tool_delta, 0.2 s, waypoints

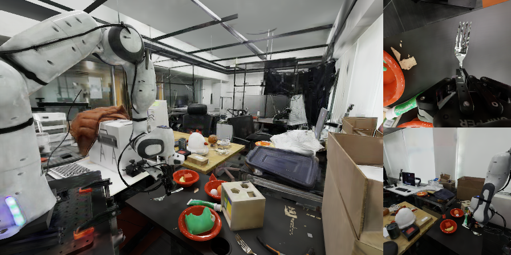R -119 479 701, 1 100 2, -64 -1 77, 7. Camera 548, 0 20 98, 100 0 0

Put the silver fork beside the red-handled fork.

R506485450501502503493
